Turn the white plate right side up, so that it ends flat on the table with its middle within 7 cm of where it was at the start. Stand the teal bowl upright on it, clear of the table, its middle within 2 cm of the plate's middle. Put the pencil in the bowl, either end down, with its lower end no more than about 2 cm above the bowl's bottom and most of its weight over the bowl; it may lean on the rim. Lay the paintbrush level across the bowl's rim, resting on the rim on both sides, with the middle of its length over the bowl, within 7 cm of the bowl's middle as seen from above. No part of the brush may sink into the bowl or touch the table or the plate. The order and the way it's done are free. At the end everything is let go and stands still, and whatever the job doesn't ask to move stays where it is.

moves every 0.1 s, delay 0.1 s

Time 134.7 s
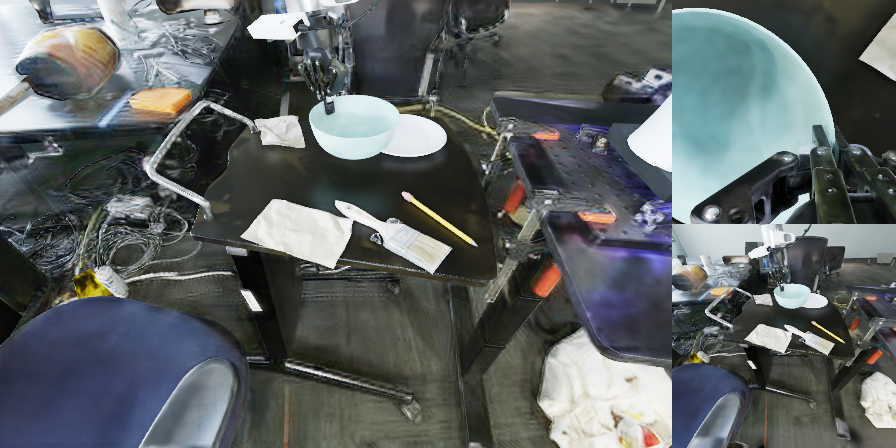C545 R497575414515598488436519574007e555437357

R541490521497484501493
R538491519497485501493
R539494520498484502493
R538497519498484502493
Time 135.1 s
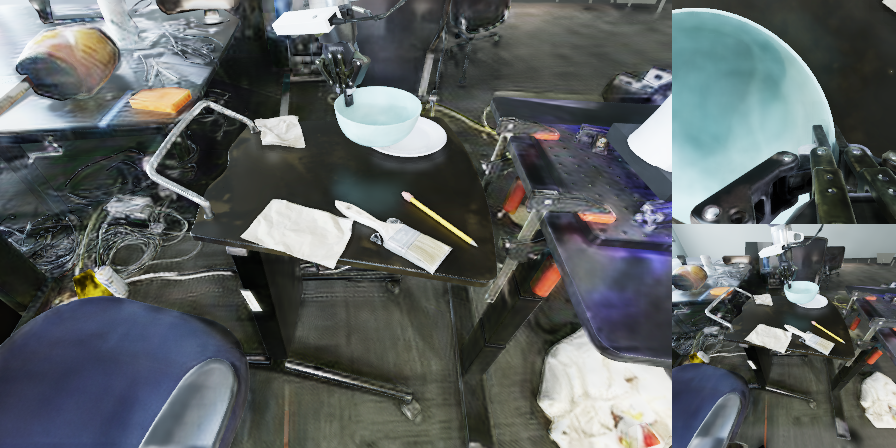C545 R506575423517598489427520565007e556435361

R536498517498485502493
R532501514498486502493
R526503510498488502493
R520504506498490502493
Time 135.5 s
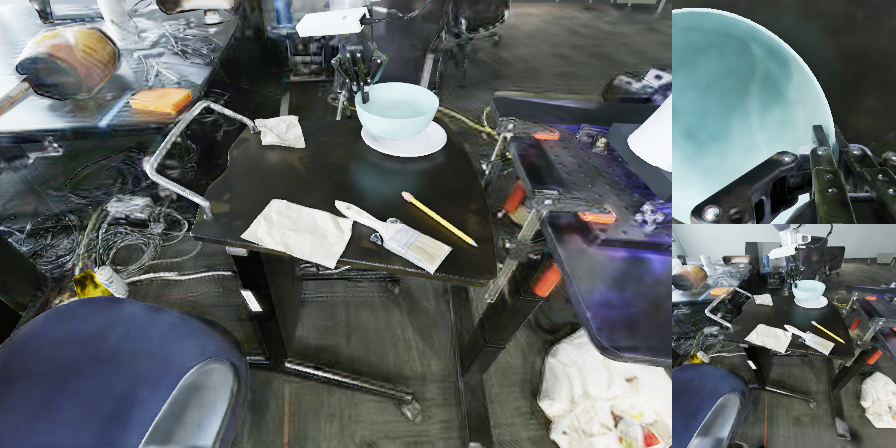C545 R515577430518598491420520556007e557434364

R516504503498491502493
R511505499498493501493
R507506497498495501493
R505507497498496501493
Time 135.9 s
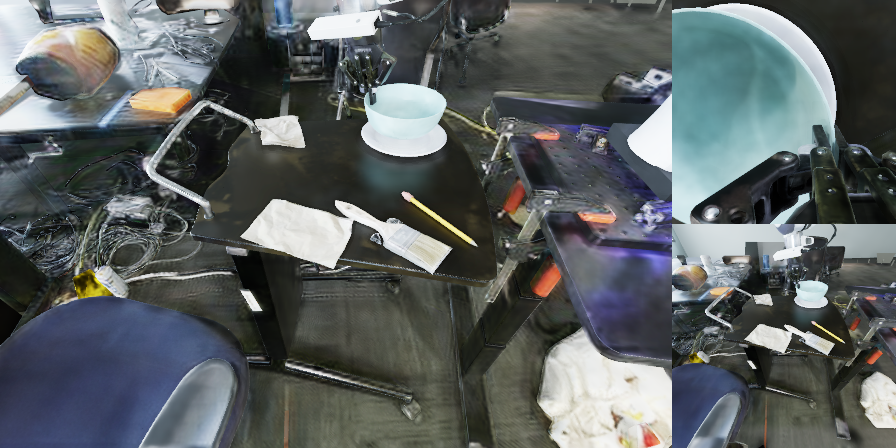C545 R519579432518598491417520552007e558434366

R504509497499496501493
R503510498499496501493
R503510499499496501493
R503507499499497501493
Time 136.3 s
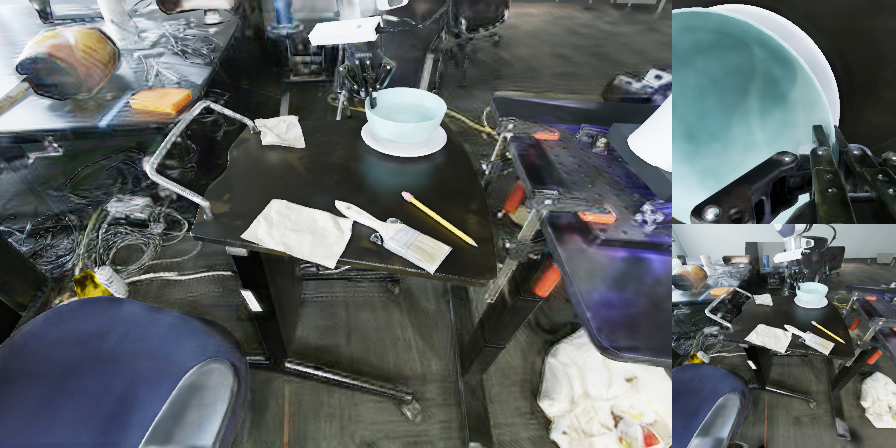C545 R519581431519598491416520551007e557435366

R502504500499497501493
R501502500498497502493
R500500500498497502493
R500500500498497502493
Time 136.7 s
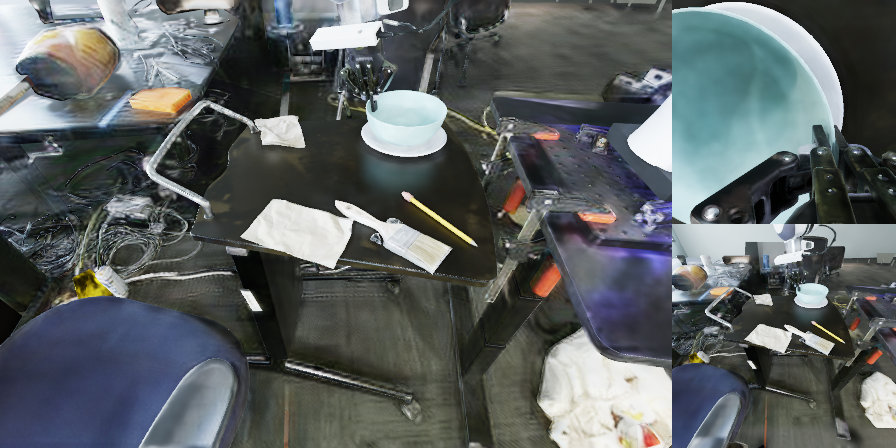C545 R520583431519598492416521550007e557436367

R500500500499498502493
hold
hold
hold
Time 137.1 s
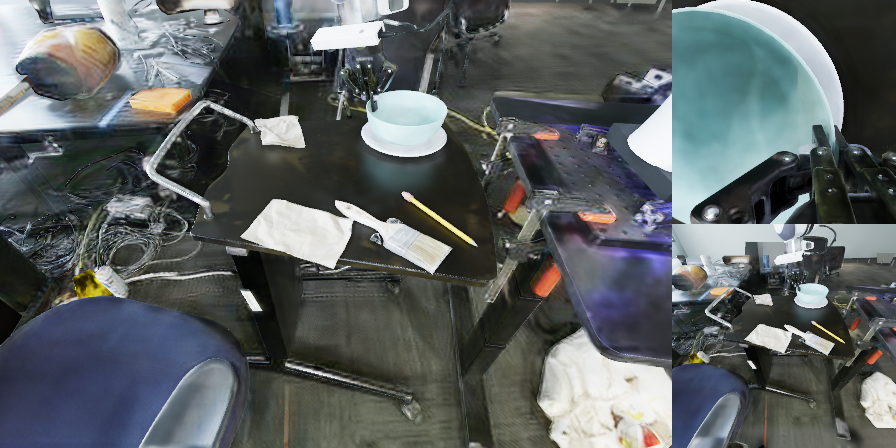C545 R520583431519598491415521549007e557436367

hold
hold
hold
hold
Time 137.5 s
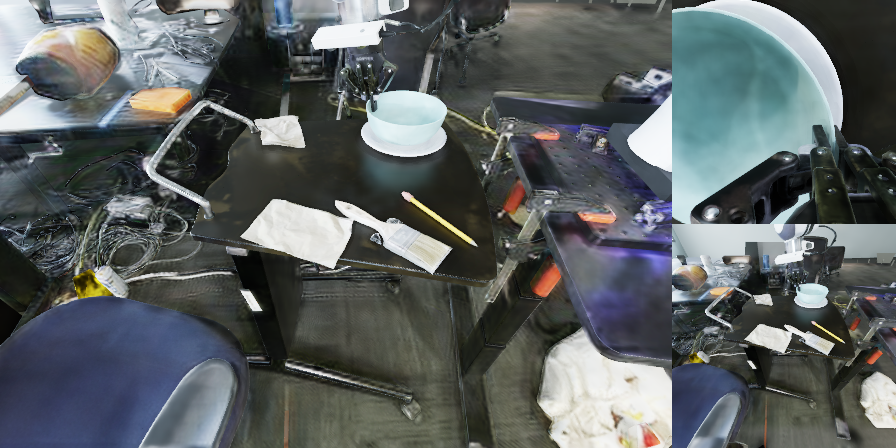C545 R520583431518598491415520548007e557436368

hold
hold
R500500498500500500530
R500500498499500500530
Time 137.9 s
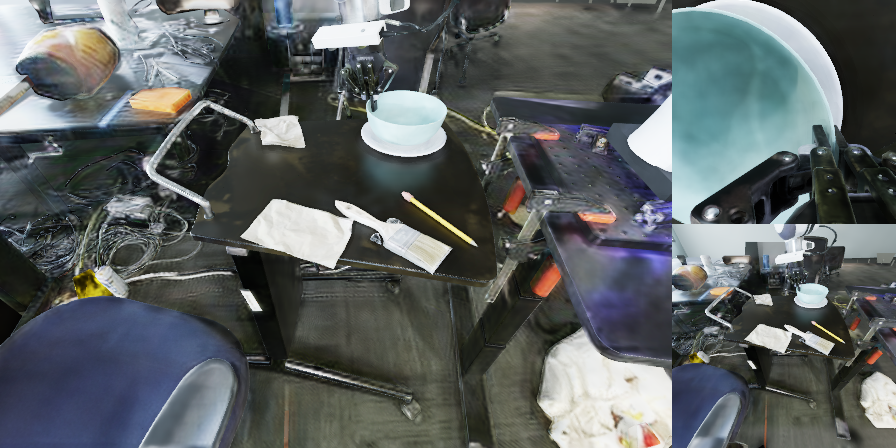C545 R520583431517598491415519549007e557436367

R501500498499500500529
R502500499499500499519
R502499499499500499510
R502499500
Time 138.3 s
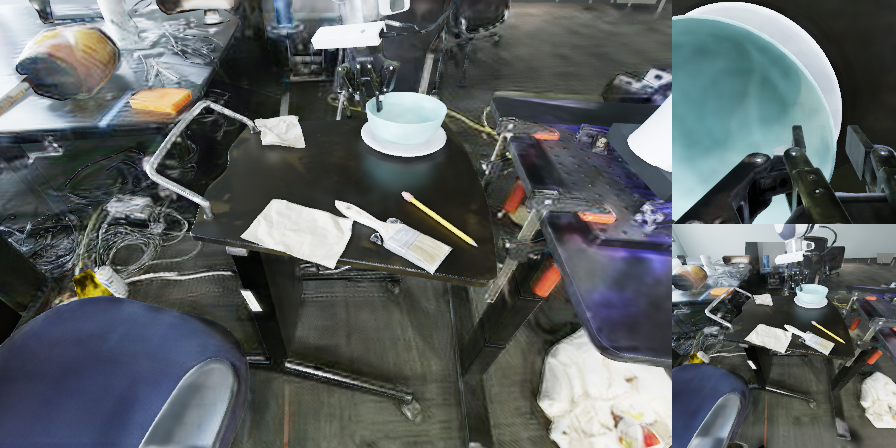C545 R520583431517598491415519549036e557435367

R502499500
R502499500
hold
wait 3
R498480500500499500500
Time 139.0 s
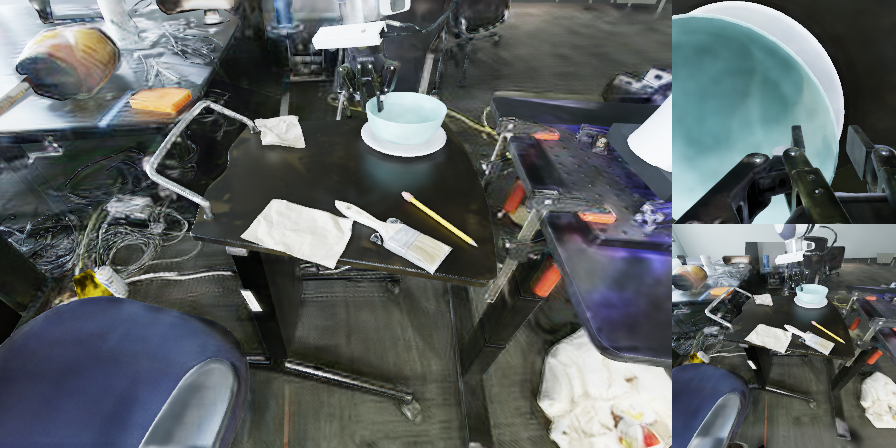C545 R520583431517598491415520549037e557435367

R495461500500498500500
R499451483500490501500
R505448465500484502500
R512463450500481503500
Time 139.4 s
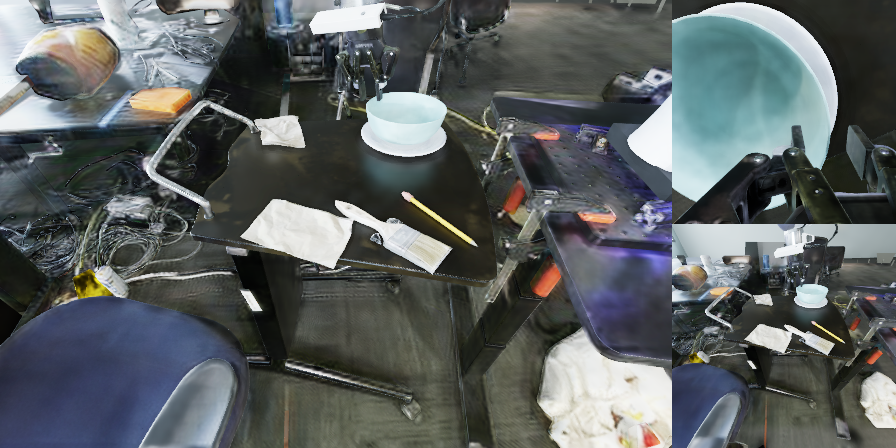C545 R519575431517598491412519544037e560431366

R518478443500480503500
R520489446502480504500
R517495465503486503500
R515497468503486504500
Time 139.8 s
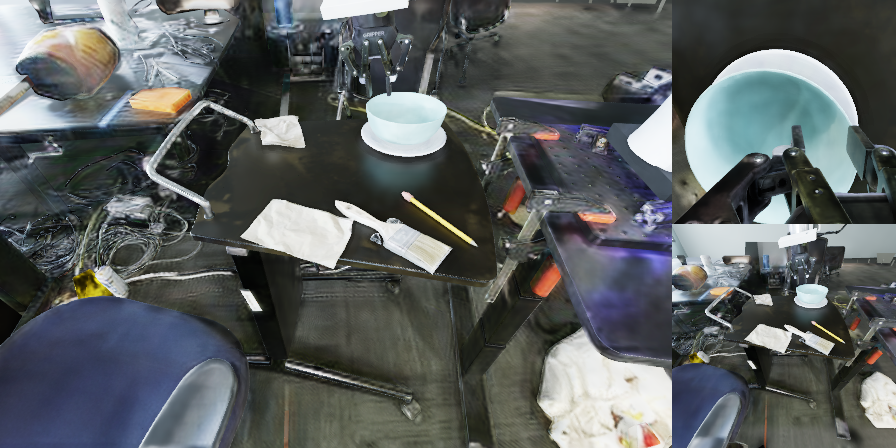C545 R522568415516598491405518527037e569420359

R513497468503485504500
R512497463503483505500
R508496471503487505500
R508496468503486505500
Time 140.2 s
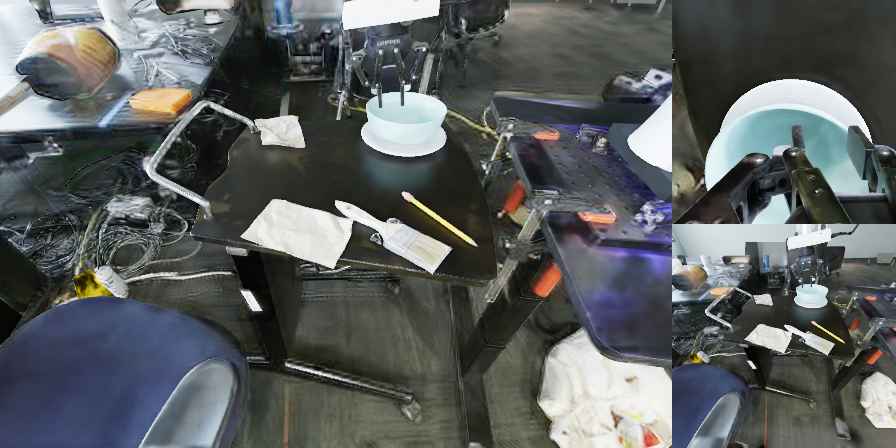C545 R526568404516599494402516513037e574416356

R508495466503485506500
R510495461502483506500
R507495470502487505500
R507496469502486505500
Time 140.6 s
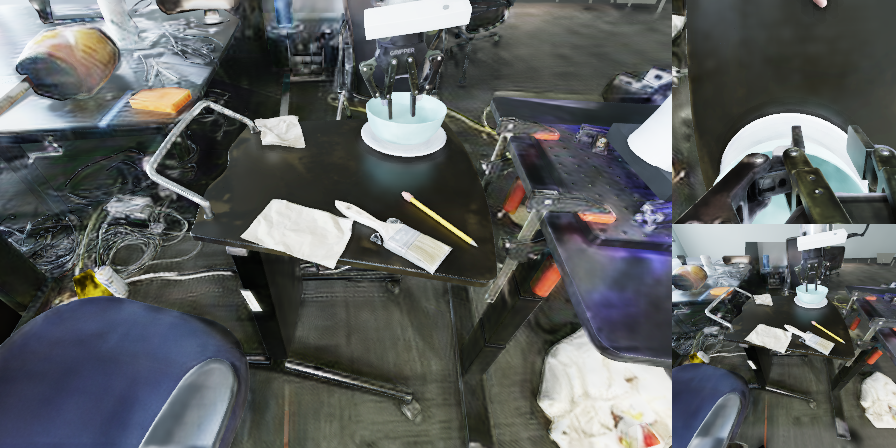C545 R530568393514599496401514498037e578412353

R507497468502485506500
R508499463502483506500
R509504459502481507500
R509509458502481507500
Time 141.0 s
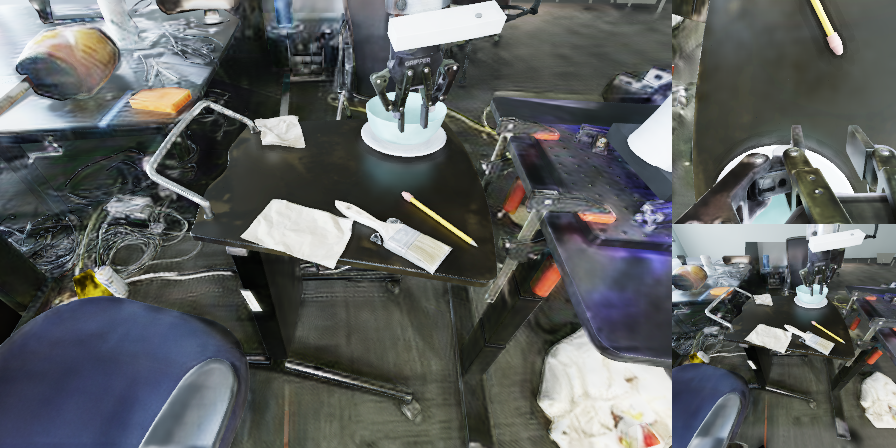C545 R533569382512599497402511483037e582410351

R508512460502482507500
R508517463502482507500
R507522467502483506500
R506525472502484506500
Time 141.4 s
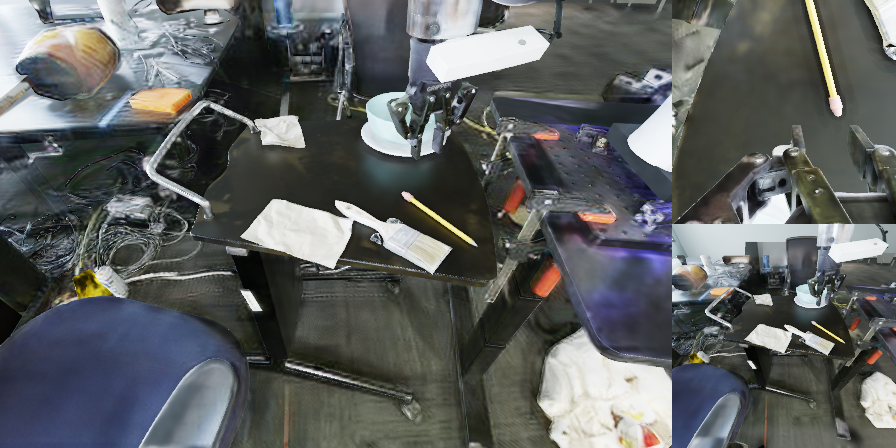C545 R537573367507600498407506463037e583409348

R503522484502488504500
R502522488502490503500
R501521491502492503500
R500519491502493504500
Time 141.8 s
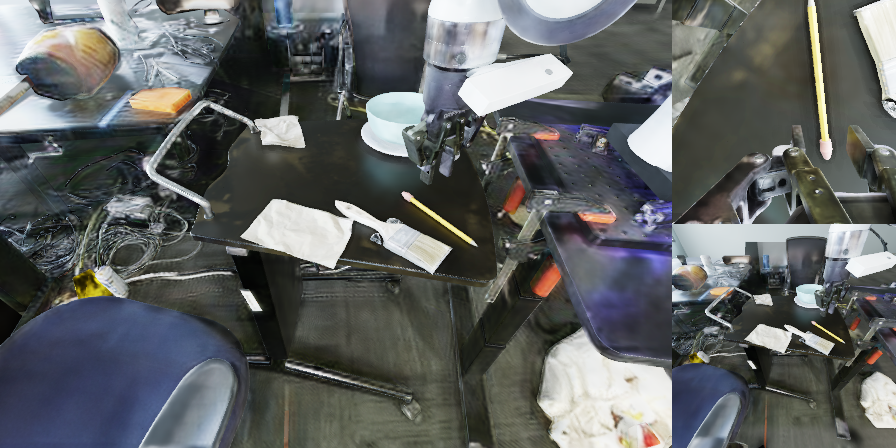C545 R539578359505600499413503450037e579412348

R500518491502494503500
R500516493502495503500
R499514495502496502500
R499513496502497502500
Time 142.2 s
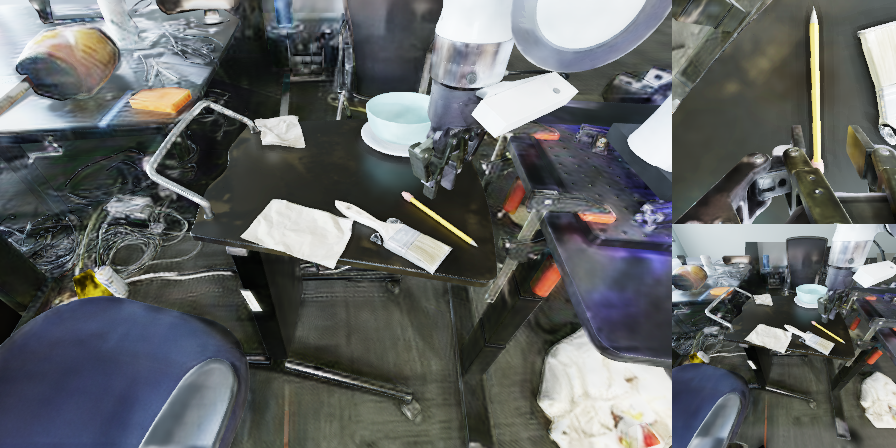C545 R540582355503600499417502444037e575414349

R499512496502497502500
R499511496502497502500
R499511496502497502500
R498510498502499502500
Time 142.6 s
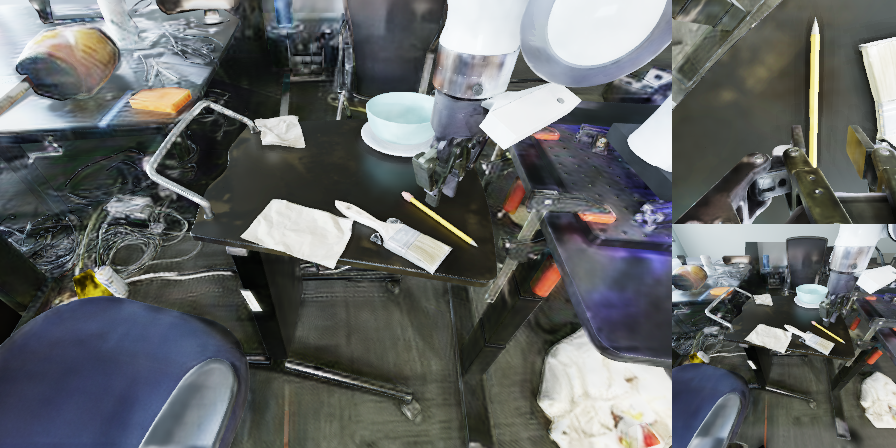C545 R541583353502600500420502440037e573416349

R497508500
R497507502
R496506503
R496505503
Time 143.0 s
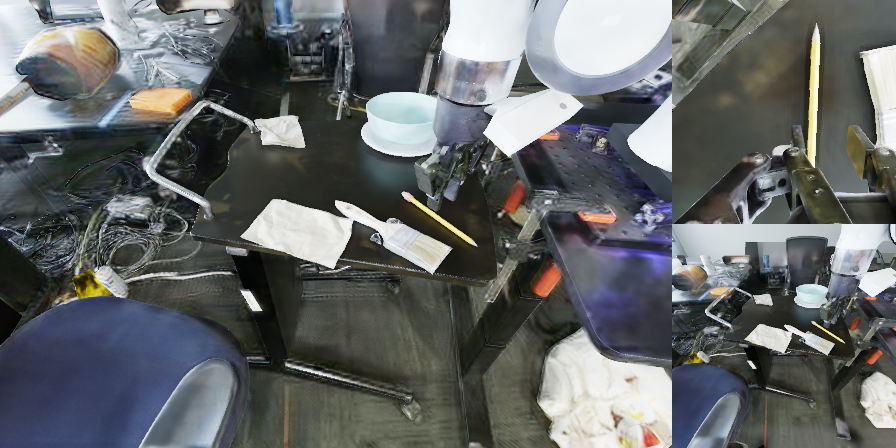C545 R541584352502600500421502439037e572417349

R496505502
R497505501
R498504500
R497503500
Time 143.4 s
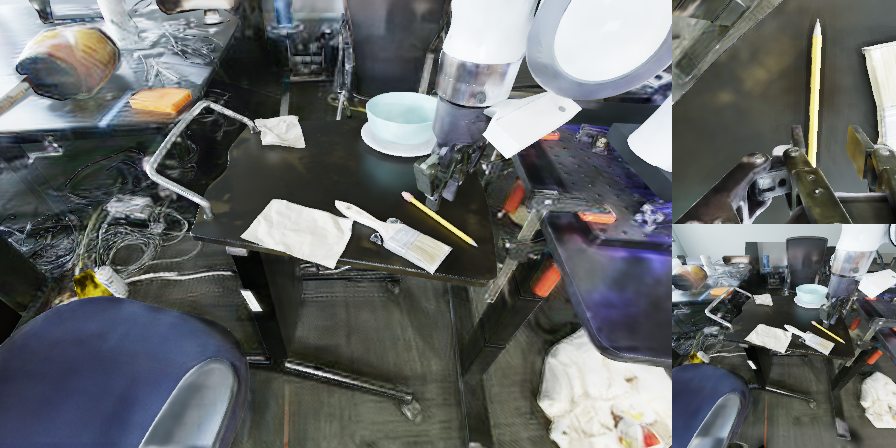C545 R541585352501600501420501439037e571418349

R497502500
R498500500
hold
hold
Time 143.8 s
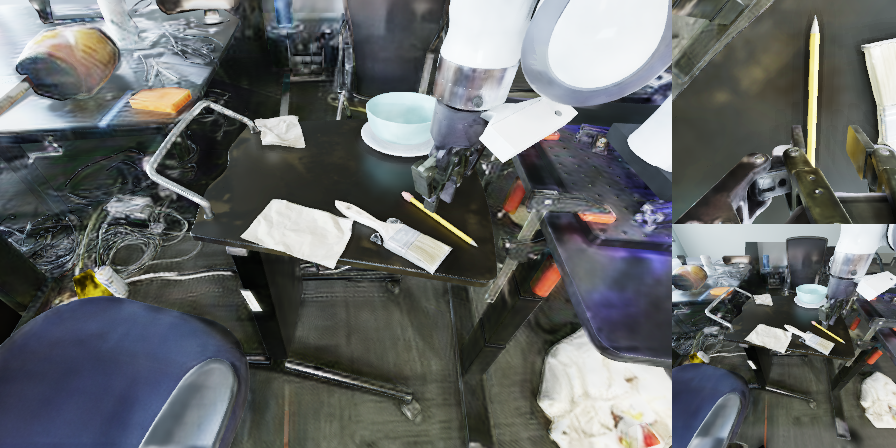C545 R540586352501600501420501440037e570419349

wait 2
R501502500
R501505500
R501508500500499500500
R501511500
R501512500
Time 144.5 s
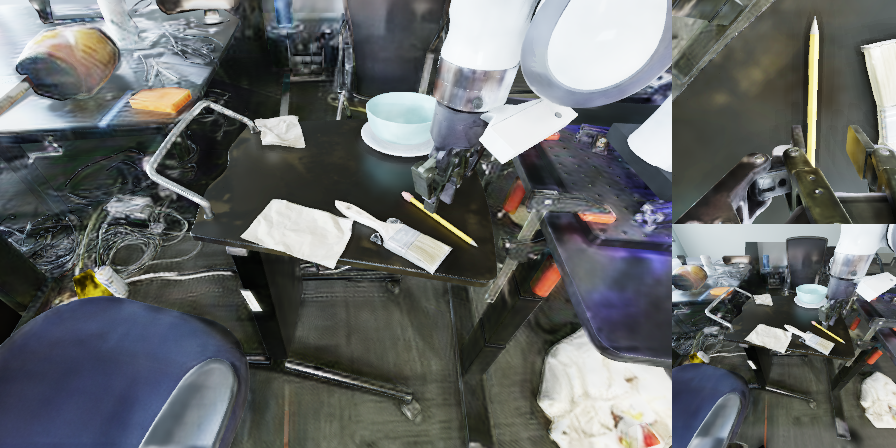C545 R541587352500600501420501440037e569419350

R500513500500498500500
R500513501
R499513501
R499513501499497500500
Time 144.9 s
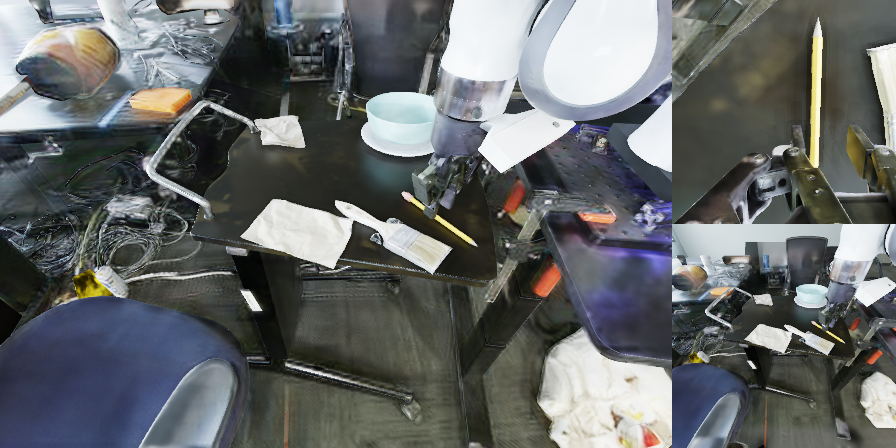C545 R541589352500600501419501441037e566422351

R499511501499497500500
R499510501499497500500
R499509501500497500500
R499509500500497500500
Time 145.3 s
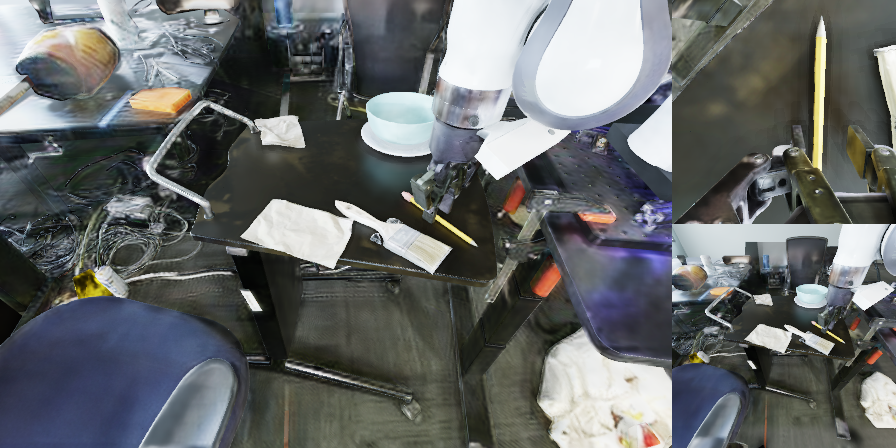C545 R541592353500600501419501441037e564425353

R499509499500497500500
R499509499500497500500
R499508500500497500500
R499508500500497500500
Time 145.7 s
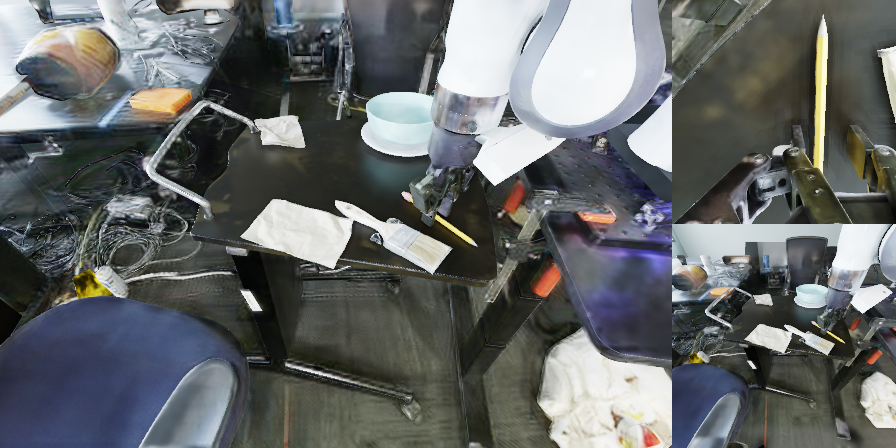C545 R541594352500600501419501441037e562426353

R499508500500497500500
R499509500499497500500
R500500500500500500500
hold
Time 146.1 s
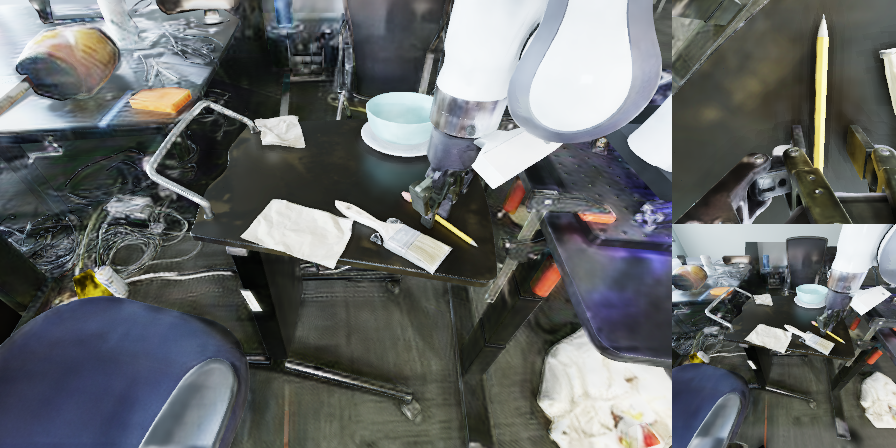C545 R541595352500600501419501441037e561427353

hold
hold
R500500500500500500463
R500500500500500500463
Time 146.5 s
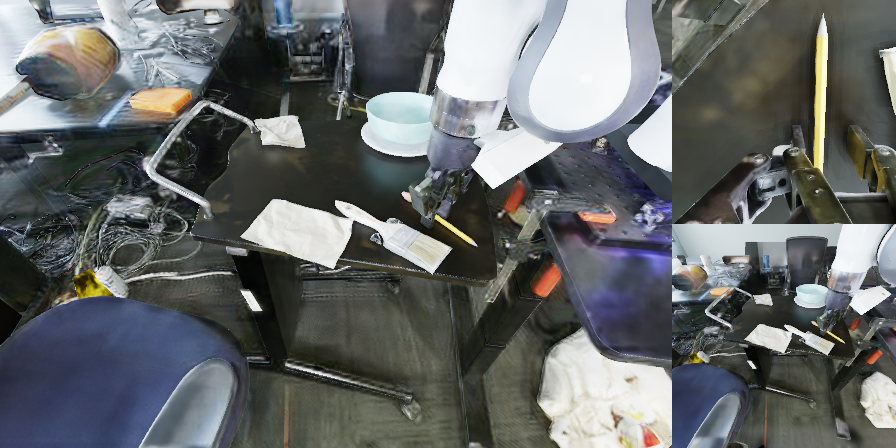C545 R541595352500600501419501441035e561427354

R501499500500500500466
R501498500500500500476
R502495500500500500486
R502495500500500500494
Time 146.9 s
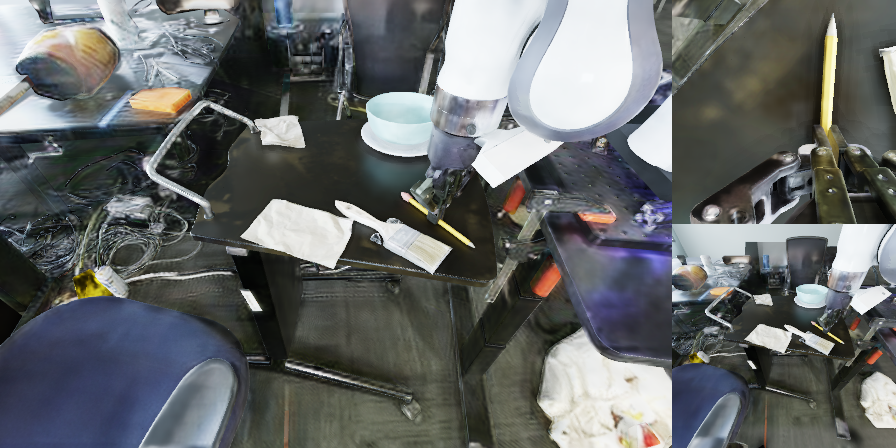C545 R541594352500600501419501441006e562427354

R502495500500500500494
R502495500500500500494
R502495500
R502495500
R502496500
R502496500
R502475499
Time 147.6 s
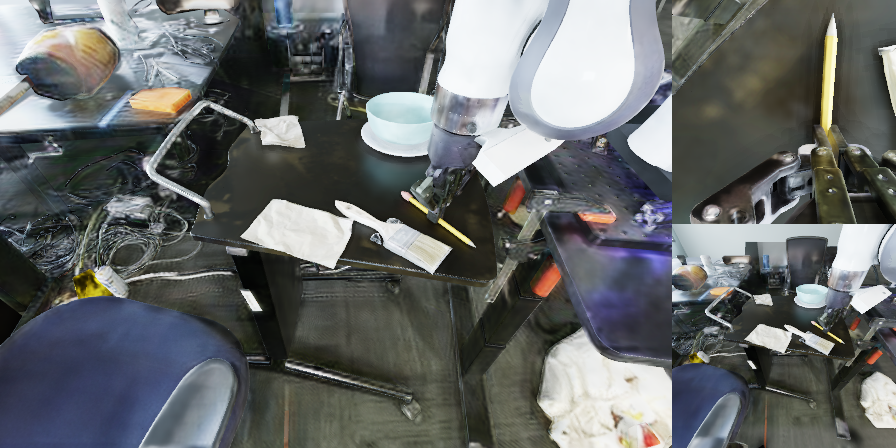C545 R541594353500600501419501441006e563426353

R502454499
R501435498
R501422496
R502438493
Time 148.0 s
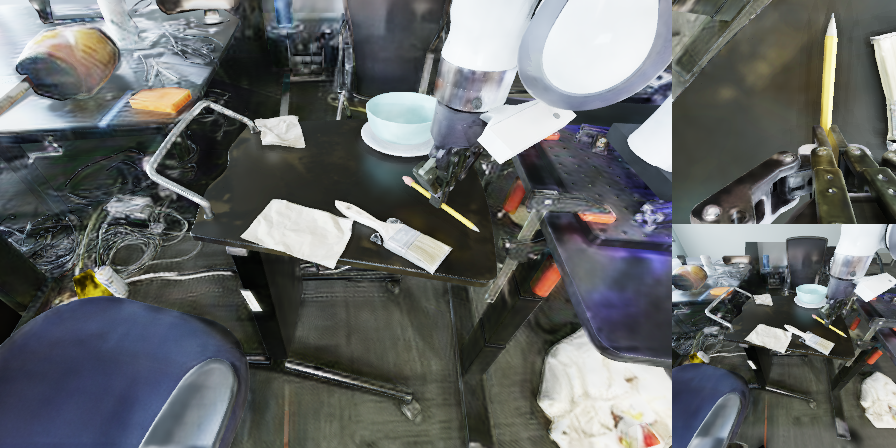C545 R540584355500600503419502441006e571418349

R505459489e555468489
R508480492
R506494499
R502501503
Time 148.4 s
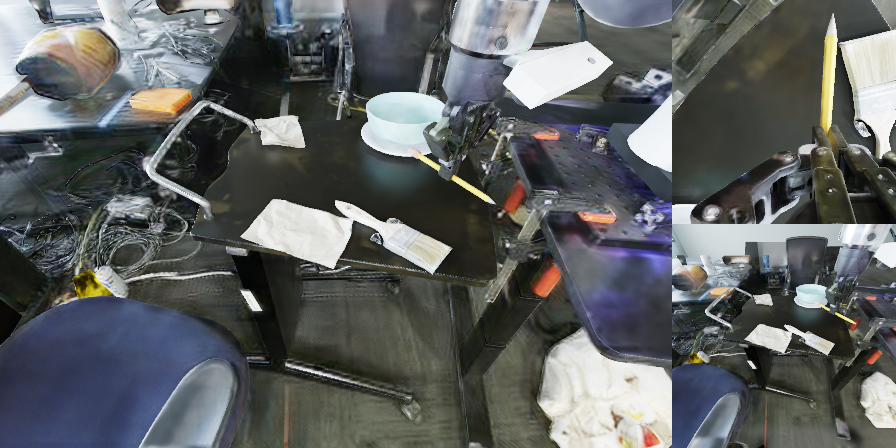C545 R541571352498600501419499441006e588407343

R499502504
R497502503
R497502502
R496502500
